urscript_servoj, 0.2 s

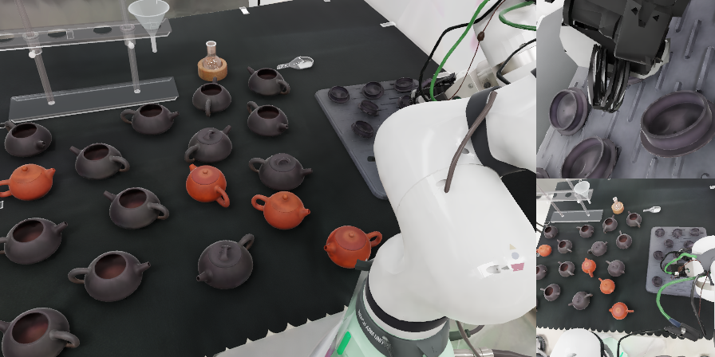R joints -103 41 52 -127 17 147 -51, 489 -387 100, 77 11 -63, 24 -96 12, 54, tips -13 -77 261, -14 1 267, -38 -48 187, -55 -49 184, -73 -50 175. Camera -247 307 724, 66 -27 -70, -35 -94 4
servoj([-1.7911, 0.7180, 0.9156, -2.2093, 0.2945, 2.5681, -0.8927])
rq_move(110)
set_thumb([-0.013, -0.077, 0.261])
set_index([-0.014, 0.001, 0.267])
set_middle([-0.038, -0.048, 0.187])
set_ring([-0.055, -0.049, 0.184])
set_little([-0.073, -0.050, 0.175])

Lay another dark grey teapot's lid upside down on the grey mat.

servoj([-1.7838, 0.9019, 0.8761, -2.0510, 0.3260, 2.5036, -0.8854])
rq_move(162)
